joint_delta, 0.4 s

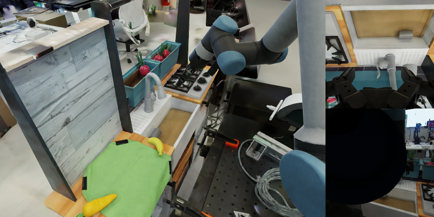R joints -231 -53 113 -169 -67 131, 568 -341 184, 49 1 -87, -3 100 -1, 85. Camera 259 379 663, 38 -67 -63, -87 -49 0

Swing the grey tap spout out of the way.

R574575456431471597500
